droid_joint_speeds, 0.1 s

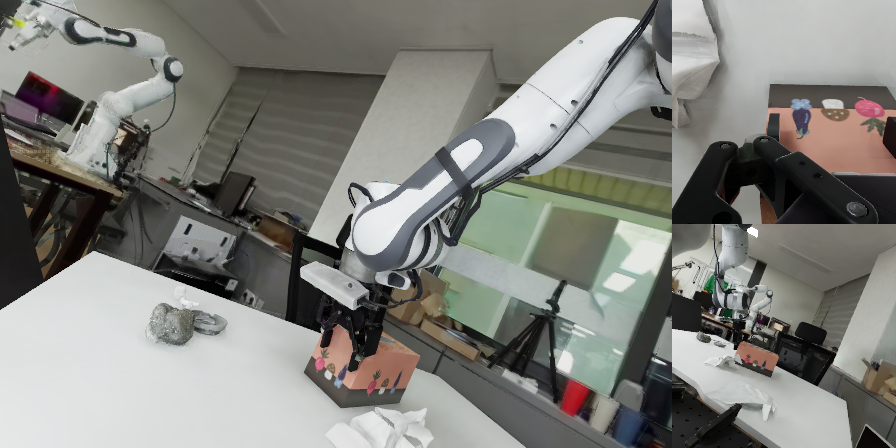R joints 32 39 -15 -106 -10 147 90, 635 151 76, 13 -25 -96, 88 48 0, 77. Camera 43 465 261, 95 -31 7, -30 -85 44

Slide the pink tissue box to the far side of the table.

[-0.38, -0.02, 0.06, -0.09, 0.00, 0.26, -0.76, 0.13]
